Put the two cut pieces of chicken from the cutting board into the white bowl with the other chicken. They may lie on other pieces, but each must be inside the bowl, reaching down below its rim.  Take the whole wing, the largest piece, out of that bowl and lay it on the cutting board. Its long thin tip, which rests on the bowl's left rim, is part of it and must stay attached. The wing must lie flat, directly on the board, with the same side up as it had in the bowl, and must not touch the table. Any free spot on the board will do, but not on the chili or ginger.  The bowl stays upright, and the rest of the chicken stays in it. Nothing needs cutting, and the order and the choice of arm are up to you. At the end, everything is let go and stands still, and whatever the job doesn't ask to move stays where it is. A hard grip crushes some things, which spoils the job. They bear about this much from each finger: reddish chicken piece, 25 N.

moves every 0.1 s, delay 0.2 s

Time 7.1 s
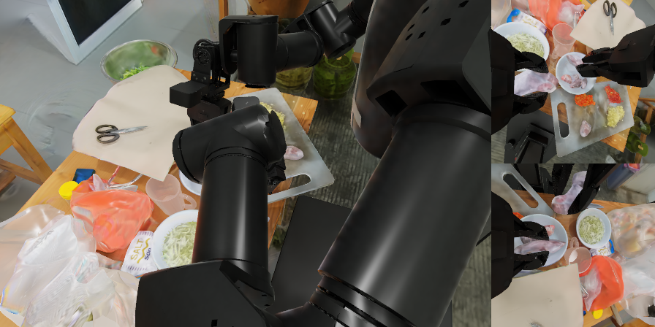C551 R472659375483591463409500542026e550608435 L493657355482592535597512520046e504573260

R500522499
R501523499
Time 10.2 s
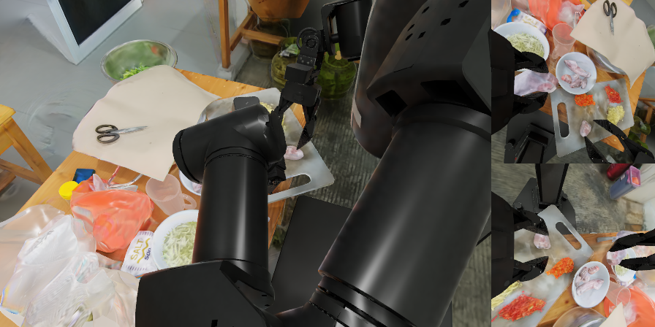C551 R526666398480588458410499543056e610606460 L494657355482592535597512520046e504573260

R503502501
hold
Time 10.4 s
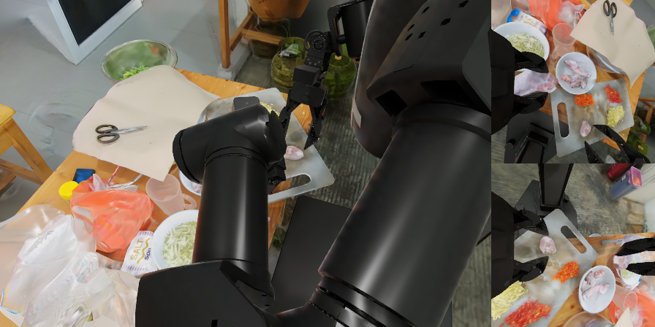C551 R530668400480589458410500543057e615604461 L494657355482592535597512520046e504573260

hold
hold
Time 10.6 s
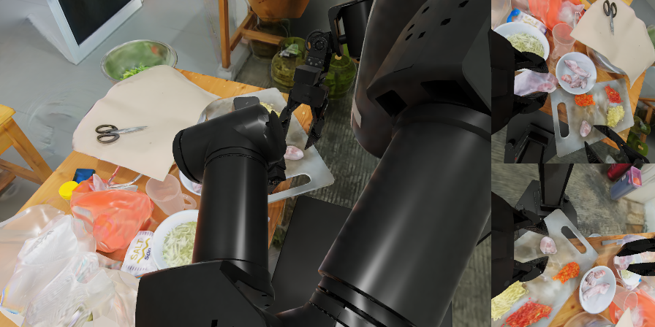C551 R531668400480589458410500543057e616603461 L494657355482592535597512520046e504573260

hold
R500503499499500500506
R500505499499500500506
R501511500500500500505
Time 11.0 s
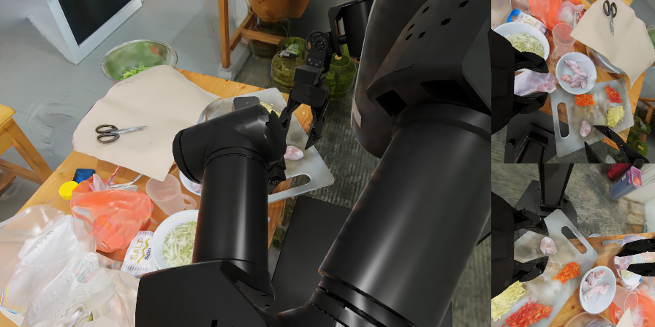C551 R531668400480588458410500543057e616603461 L494657355482592535597512520046e504573260

R500514498
R501515498
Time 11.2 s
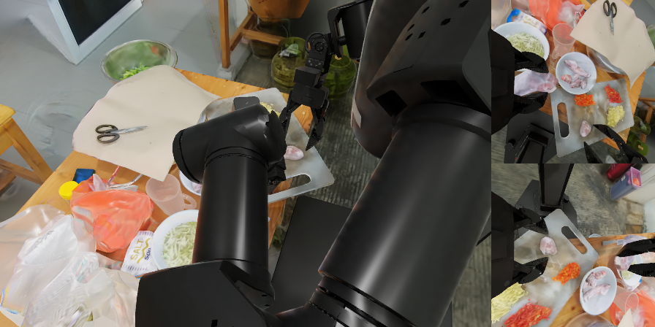C551 R531670400480588457410500543061e617603460 L494657355482592535597512520046e504573260

R501514499
R502510499
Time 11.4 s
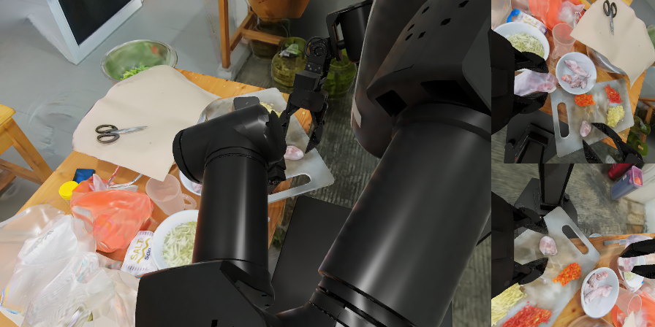C551 R530673400480588458410500543062e617603460 L494657355482592535597512520046e504573260

R501506500
R500502499500500500493
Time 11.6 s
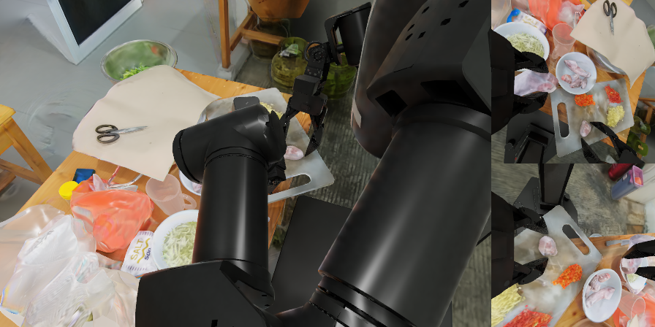C551 R531675399480588458410500543062e617604459 L494657355482592535597512520046e504573260

R499501499500500500493
R499501499500500500486
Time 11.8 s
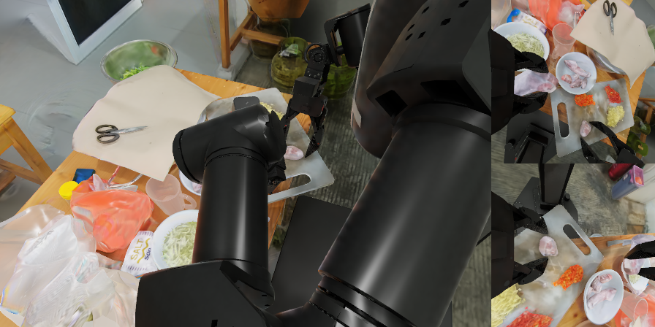C551 R531676399480588458410500543062e617604459 L494657355482592535597512520046e504573260

R499501500500500500486
R499500500500500500486
